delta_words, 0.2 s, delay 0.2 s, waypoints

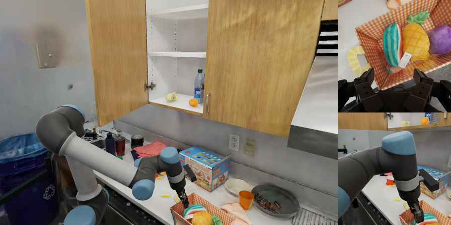R 66 706 855, 22 96 18, 32 11 -94, 70. Camera 873, 0 30 95, 100 0 0

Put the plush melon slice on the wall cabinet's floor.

R right 9 down 38 away 10 tipaway 0 close 19
